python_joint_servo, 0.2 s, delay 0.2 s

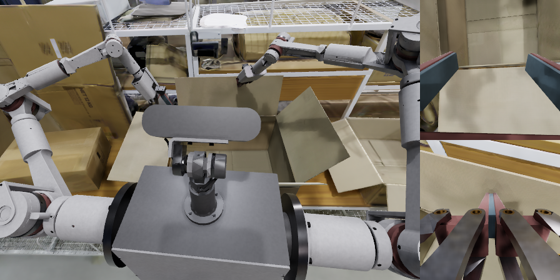R joints 29 84 -28 -66 98 43 41, 778 -66 455, 65 29 -70, 40 -92 0, 0. L joints -26 51 0 -97 -119 81 29, 560 222 442, 10 -38 -92, -100 -1 -10, 77. Torso joints 631. Base. Head 0 47. Camera -130 -42 981, 71 10 -70, 11 -99 -3
right.servo_j([0.499, 1.462, -0.497, -1.158, 1.717, 0.742, 0.712])
right.gripper.move(0.000)
left.servo_j([-0.462, 0.890, 0.005, -1.696, -2.071, 1.418, 0.512])
left.gripper.move(0.077)
torso.move(0.631)
base.move(0.000, 0.000, 0.000)
head.move(0.000, 0.819)

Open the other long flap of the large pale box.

right.servo_j([0.465, 1.488, -0.507, -1.100, 1.687, 0.712, 0.731])
left.gripper.move(0.078)
head.move(0.000, 0.817)
